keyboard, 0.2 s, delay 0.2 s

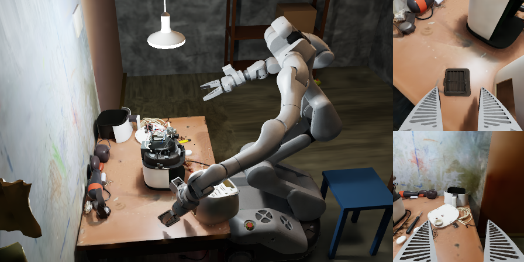R 39 1048 1907, -92 38 -9, -10 -1 99, 119. L -93 1226 1160, -32 87 38, 76 0 65, 91. Camera 1269, 0 56 83, 100 0 0

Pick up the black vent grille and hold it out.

L> a2 f4 w1 z2
